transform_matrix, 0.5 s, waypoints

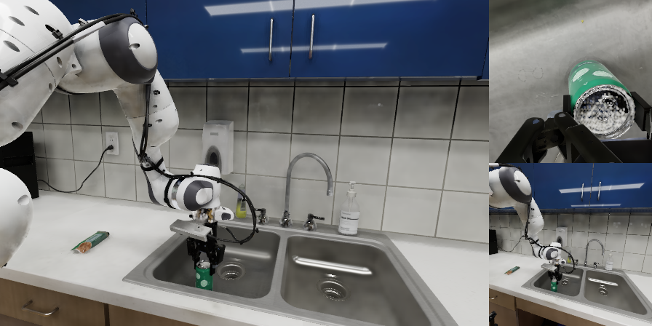R 571 -57 -40, -6 -1 -100, 25 97 -3, 59. Camera -101 -347 432, 96 24 -15, 25 -97 3
matrix: -0.966 0.249 -0.065 0.571 0.250 0.968 -0.010 -0.057 0.061 -0.025 -0.998 -0.040; gripper: 0.059

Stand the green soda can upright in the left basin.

matrix: -0.971 0.239 -0.032 0.576 0.238 0.971 0.012 -0.060 0.034 0.004 -0.999 -0.042; gripper: 0.019
